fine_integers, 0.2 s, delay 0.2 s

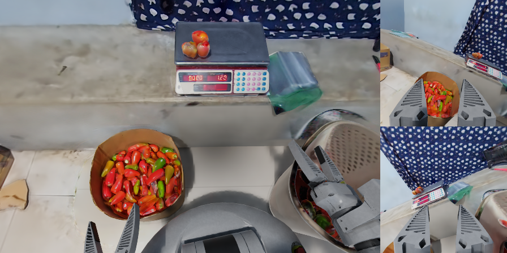R 409 -279 576, 96 -4 -27, -16 -89 -42, 93. L 336 261 542, 93 0 -36, 12 -94 31, 119. Base. Camera 264 78 1117, 45 -9 -89, -19 -98 0
40934,-27925,57631,-22519,5736,-17241,9278,33572,26139,54231,24094,4190,16474,11920,0,0,0

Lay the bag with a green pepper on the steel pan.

36405,-30488,55607,-23100,6216,-16301,9422,33572,26136,54222,24098,4189,16470,11900,-22,-2,-4
